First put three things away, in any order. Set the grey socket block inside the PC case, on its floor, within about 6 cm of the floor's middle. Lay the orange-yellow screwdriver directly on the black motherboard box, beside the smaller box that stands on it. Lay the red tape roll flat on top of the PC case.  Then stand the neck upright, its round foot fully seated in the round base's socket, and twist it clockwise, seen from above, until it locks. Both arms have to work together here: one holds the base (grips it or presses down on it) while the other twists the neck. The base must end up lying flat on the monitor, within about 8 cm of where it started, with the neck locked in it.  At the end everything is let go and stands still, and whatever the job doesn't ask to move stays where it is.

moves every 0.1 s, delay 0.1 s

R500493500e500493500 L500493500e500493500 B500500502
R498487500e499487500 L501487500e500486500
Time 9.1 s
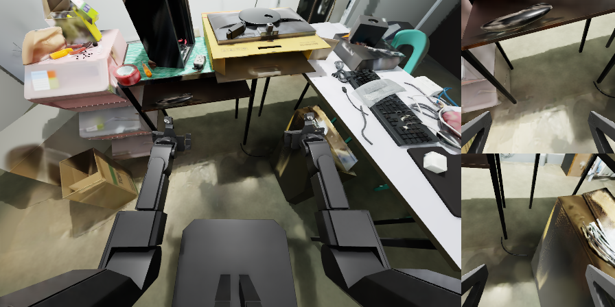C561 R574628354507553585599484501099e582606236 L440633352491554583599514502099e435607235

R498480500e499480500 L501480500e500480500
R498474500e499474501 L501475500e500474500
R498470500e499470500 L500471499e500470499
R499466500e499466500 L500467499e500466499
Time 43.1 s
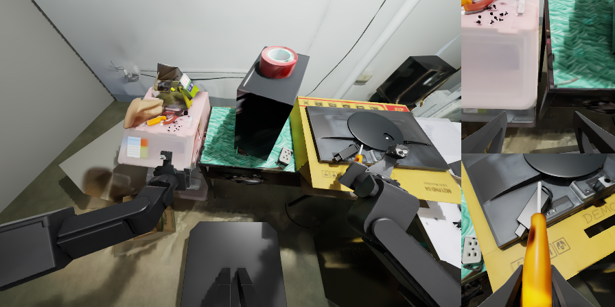C561 R595605297539568562584501445026e617587213 L454630311509562578600497491067e388575248

R555490539502517501490 L491507496498499503500
R554492541500516500490 L492506495498499502500
R556491543500516500490 L493506496
R554493542499516501490 L493506496
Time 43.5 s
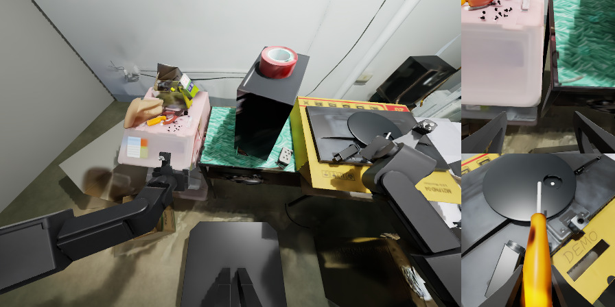C561 R617602312551569552571501429026e620585225 L452631310507563577600498493067e388575247

R550494537499515501490 L493505496
R544496535499513502490 L495503497
R530499524500509502490 L496502498
R518498516501506501490 L497501499
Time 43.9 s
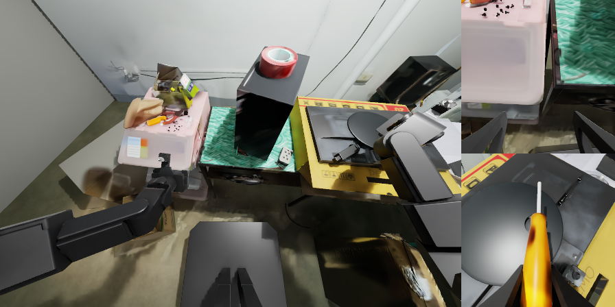C561 R640600327561570537553498415026e622582241 L451633310506564577600499493067e387575247

R504500508 L498501499
R496499507e500498506
R493498506502499502490e500499504
R493496506
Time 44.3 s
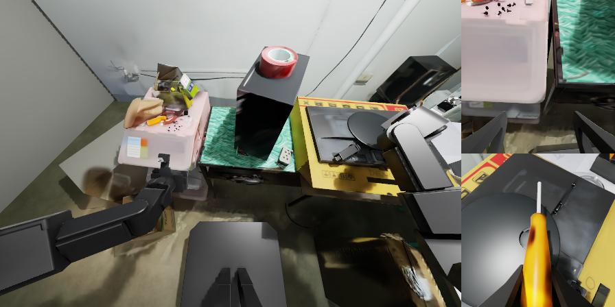C561 R644600329562571533549498413026e622580244 L451633309506564576600499493067e387575246

R493496506
R492497506
R493498504
R494499503
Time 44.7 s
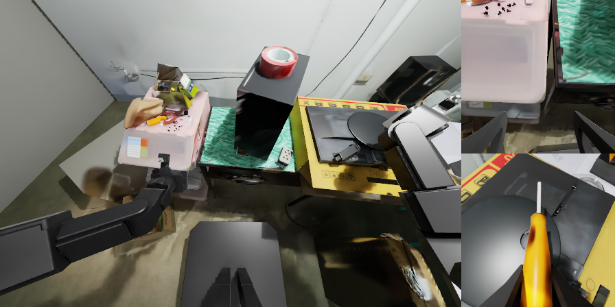C561 R644599330563570534549499413026e623580245 L451633309506564576600499493067e387575246

R495500502
R495501502
R497500501
R498499501
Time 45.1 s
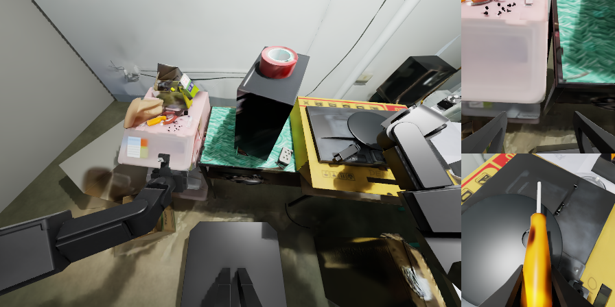C561 R644600330562571534549499413026e622580245 L451633309506564576600499493067e387575246

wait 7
B501495497
B501490494
B501485491
B502481490
B502480489
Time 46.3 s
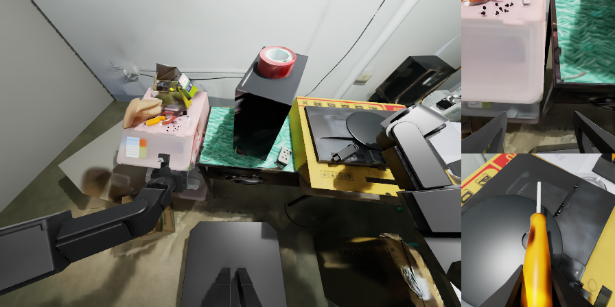C561 R643600330562571535549499413026e622580245 L451633309506564576600499493067e387575246

B502480489
B502480489
B502480489
B502480489
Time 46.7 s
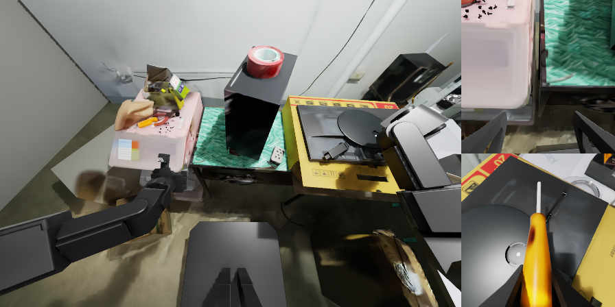C561 R643600330562571535549499413026e622580245 L451633309506564576600499493067e387575246

B502480489
B502480489
B502480489
B502480489
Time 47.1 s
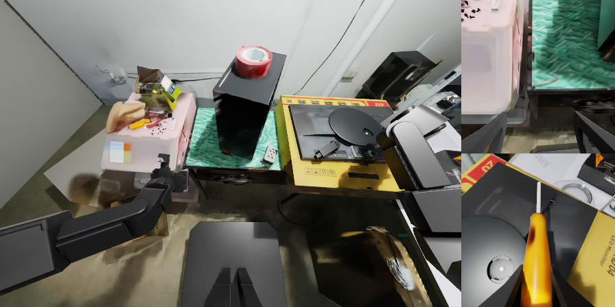C561 R643600330562571535549499413026e622580245 L451633309506564576600499493067e387575246

B502480489
B502480490
B502480490
B502480489
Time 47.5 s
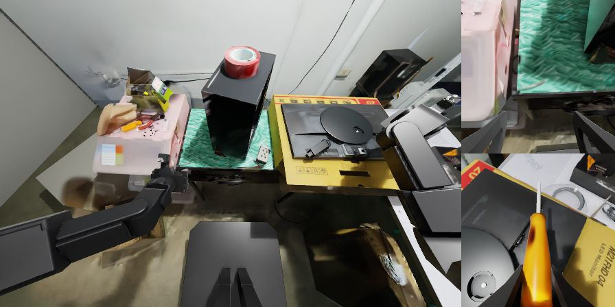C561 R643600330562571535549499413026e622580245 L451633309506564576600499493067e387575246

B502480489
B502480489
B502480489
B502480489
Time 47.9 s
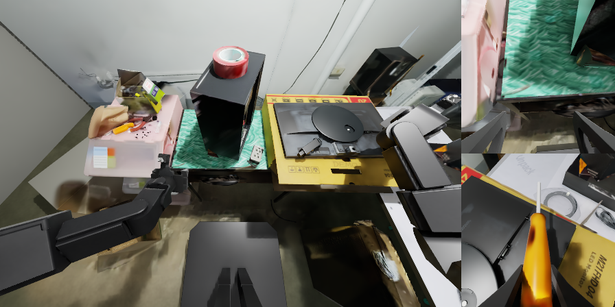C561 R643600330562571535549499413026e622580245 L451633309506564576600499493067e387575246

B502480489
B502480489
B502480489
B502480489
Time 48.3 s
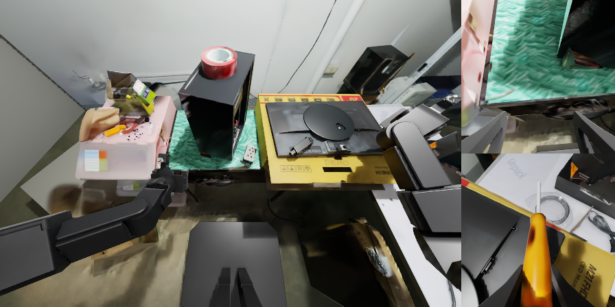C561 R643600330562571535549499413026e622580245 L451633309506564576600499493067e387575246

B503480489
B503480489
B503480490
B502480490
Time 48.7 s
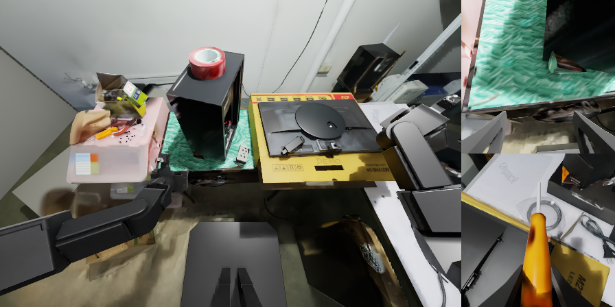C561 R643600330562571535549499413026e622580245 L451633309506564576600499493067e387575246

B502480489
B502480489
B502480489
B502479489
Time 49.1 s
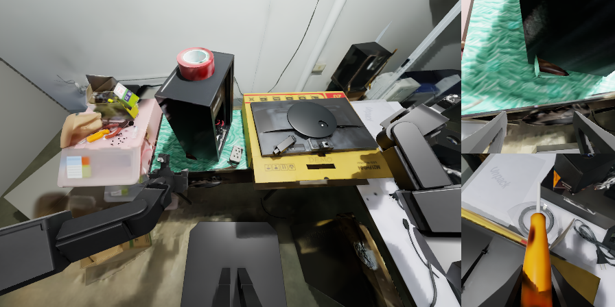C561 R643600330562571535549499413026e622580245 L451633309506564576600499493067e387575246

B502480489
B502480489
B502480489
B502480489
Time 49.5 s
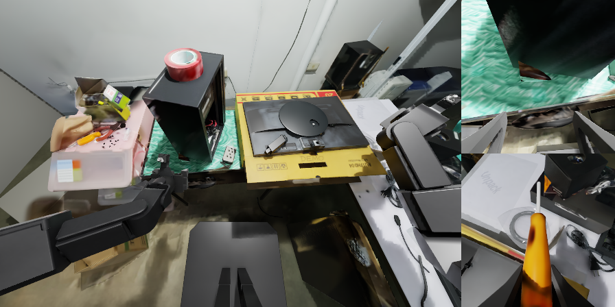C561 R643600330562571535549499413026e622580245 L451633309506564576600499493067e387575246

B502480489
B502480489
B502480490
B502480490
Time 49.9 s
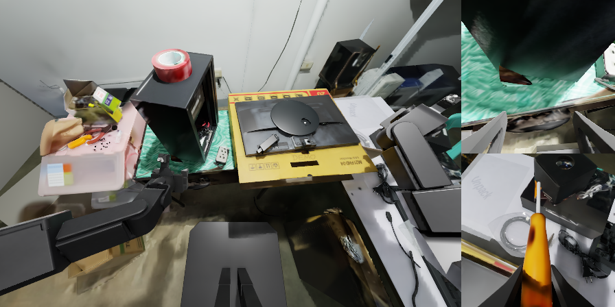C561 R643600330562571535549499413026e622580245 L451633309506564576600499493067e387575246

B502480489
B502480489
B503480489
B503480489
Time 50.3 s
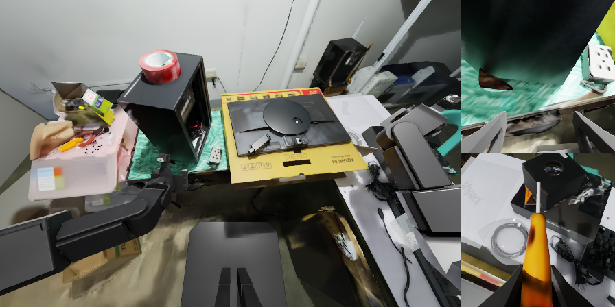C561 R643600330562571535549499413026e622580245 L451633309506564576600499493067e387575246

B503480489
B502480489
B502480489
B502480489
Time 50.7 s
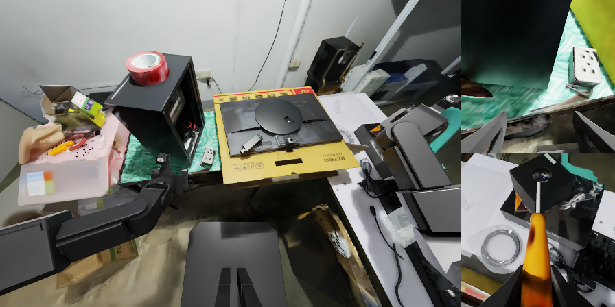C561 R643600330562571535549499413026e622580245 L451633309506564576600499493067e387575246

B502480489
B502480489
B502480490
B502480490
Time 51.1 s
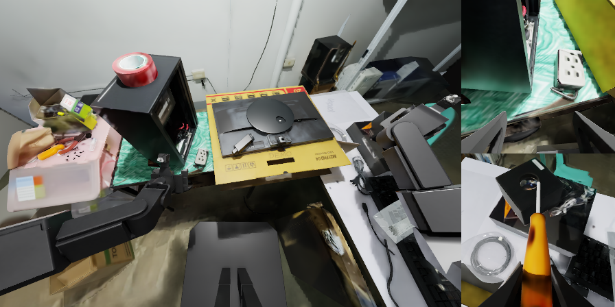C561 R643600330562571535549499413026e622580245 L451633309506564576600499493067e387575246

B502480489
B502480489
B502480489
B502485492
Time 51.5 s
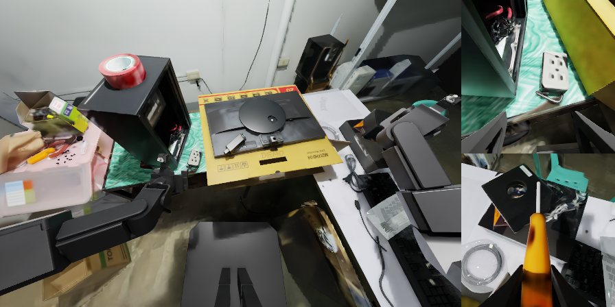C561 R643600330562571535549499413026e622580245 L451633309506564576600499493067e387575246

B502490496
B502495498
hold
hold
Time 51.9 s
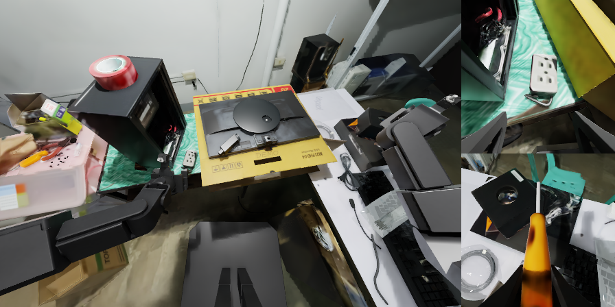C561 R643600330562571535549499413026e622580245 L451633309506564576600499493067e387575246

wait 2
R506506499
R511513498500502500490
R525529495499506501490
R537549491498508501490
